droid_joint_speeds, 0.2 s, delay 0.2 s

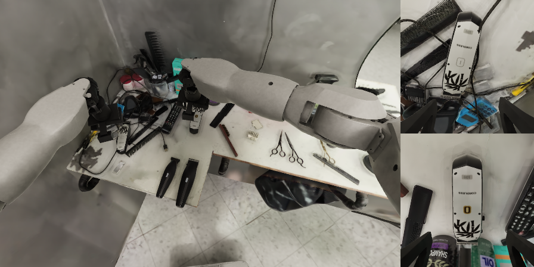R joints -69 -14 86 60 33 24 74, 714 28 111, 15 -6 -99, 27 96 -1, 76. L joints 42 50 -50 -83 -48 -53 71, 651 353 112, 15 2 -99, -21 98 -1, 64. Torso joints -39. Base. Head -5 56. Camera 166 55 726, 56 -5 -83, -9 -100 0

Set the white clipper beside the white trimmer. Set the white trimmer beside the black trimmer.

[0.00, 0.00, 0.00, 0.00, 0.00, 0.00, 0.00, 0.14, 0.04, 0.00, 0.04, 0.00, 0.00, 0.00, 0.00, 0.29, 0.000, 0.000, 0.000, 0.00, 0.00, 0.00]
